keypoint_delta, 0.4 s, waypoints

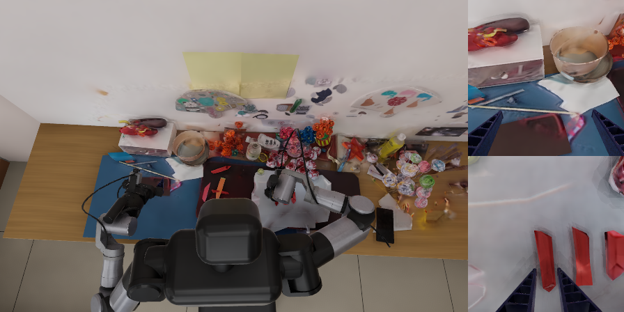R 180 1280 274, 0 99 13, 100 1 -7, 26. L -381 1128 330, 17 56 81, 98 1 -22, 103. Camera 1308, -2 94 35, 100 2 0

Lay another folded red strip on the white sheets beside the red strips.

R466432521499500509504502486
